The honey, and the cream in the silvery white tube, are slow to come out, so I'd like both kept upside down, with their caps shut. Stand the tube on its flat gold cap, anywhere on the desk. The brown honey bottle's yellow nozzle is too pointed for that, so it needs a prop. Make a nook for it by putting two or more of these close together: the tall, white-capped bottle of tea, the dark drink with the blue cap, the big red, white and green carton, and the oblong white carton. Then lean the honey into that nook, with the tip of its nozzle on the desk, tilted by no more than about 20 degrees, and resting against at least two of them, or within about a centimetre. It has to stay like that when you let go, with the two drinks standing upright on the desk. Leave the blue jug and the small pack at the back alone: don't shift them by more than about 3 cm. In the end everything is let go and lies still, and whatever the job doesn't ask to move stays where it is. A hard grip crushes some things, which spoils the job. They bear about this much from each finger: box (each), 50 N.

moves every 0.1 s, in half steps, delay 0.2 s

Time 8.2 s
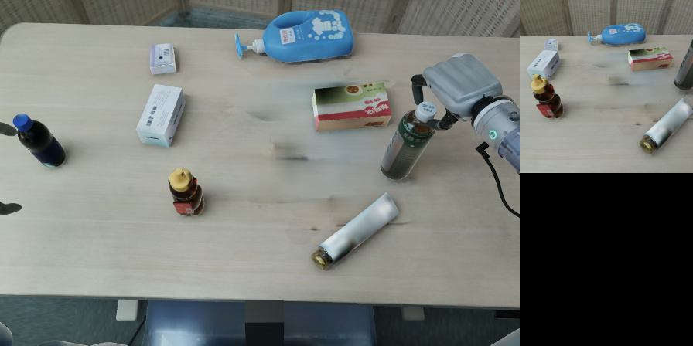C564 R572651355458591501461481590031e611563279 L410645322540582541490459591099e387572252

R420506499498484501490
R447504498498490501490
R450504499498490501490
R437506501498486501490
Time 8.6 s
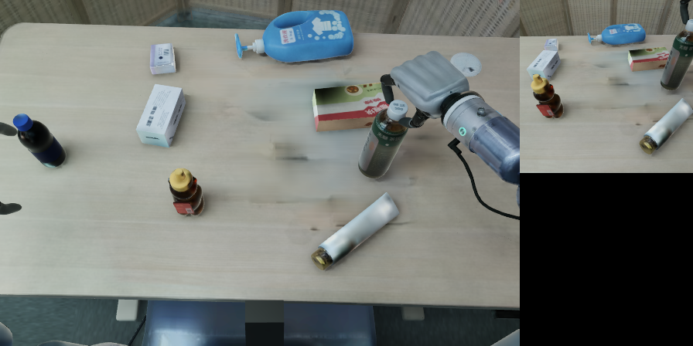C564 R560652355459591497453482586031e608564283 L410645322540582541490459591099e387572252

R421504501498482501490
R447504498500488500490
R451504501500490500490
R438506503499488498490
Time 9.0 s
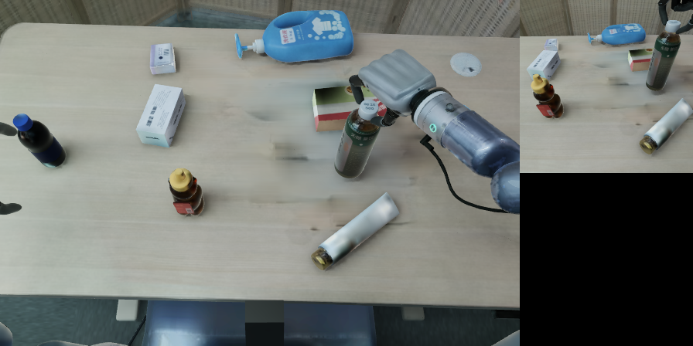C564 R547652356459591493445482582031e605566288 L410645322540582541490459591099e387572252

R423504500498484501490
R447504498498488501490
R450504499500488500490
R438504503500486500490
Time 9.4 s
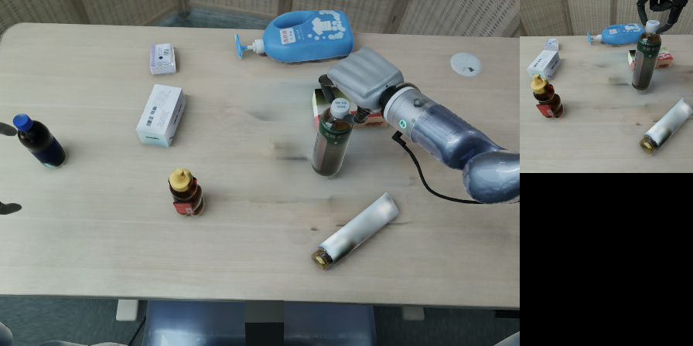C564 R536652357460591490439482577031e600567293 L410645322540582541490459591099e387572252

R423504500498484501490
R447504498498490501490
R450504499500490500490
R437506501500486500490
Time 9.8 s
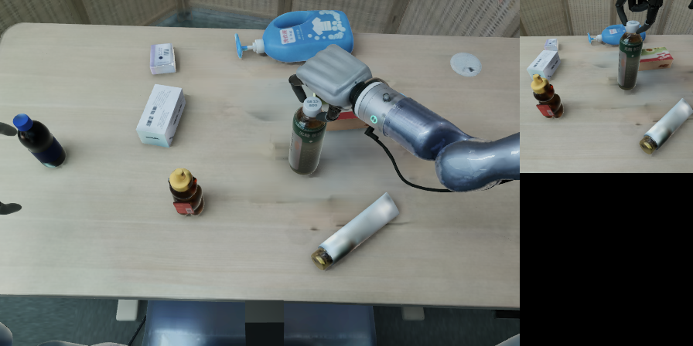C564 R524652357460591486433481571031e594569298 L410645322540582541490459591099e387572252

R422504498500482500490
R446502497500488500490
R450504499500488500490
R445508502500488500490
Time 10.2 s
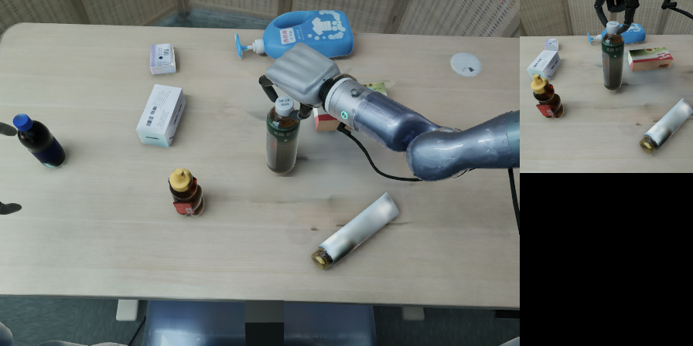C564 R512653358461591483427481565031e588571301 L410645322540582541490459591099e387572252

R438506499500486500490
R452506496500488500490
R465510498502492499490
R472514499500494500490
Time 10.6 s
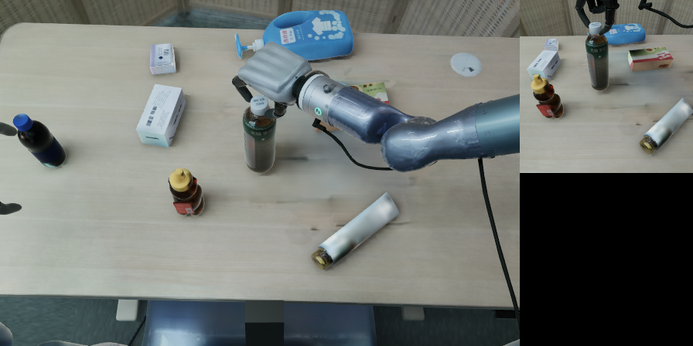C564 R501653359462591481422480560031e583573304 L410645322540582541490459591099e387572252

R473514496500494500490
R478512498
R483508498500496500490
R490506498
